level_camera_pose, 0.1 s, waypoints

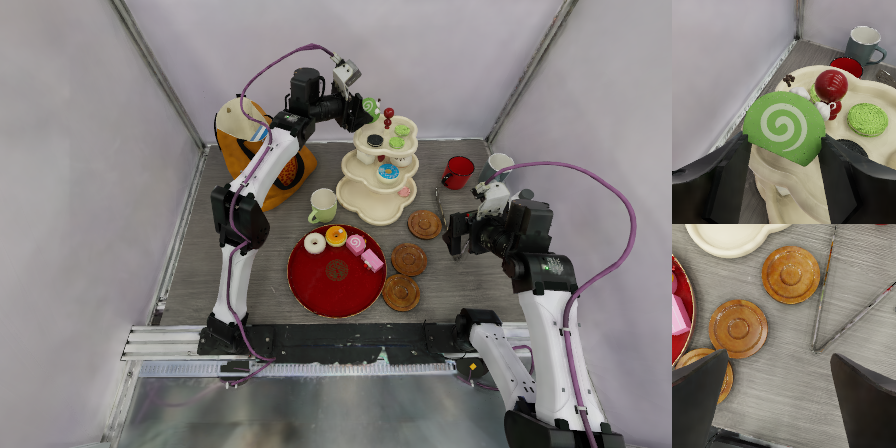R 297 633 335, -21 61 77, 97 0 26, 82. L 64 531 661, 88 14 46, 46 2 -89, 54. Camera 854, -2 87 50, 100 2 0
R574658334479561577597500526082 L516633415588514546546502411054

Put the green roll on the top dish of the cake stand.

R574659334480561576597500526083 L518641417587515547548499412043
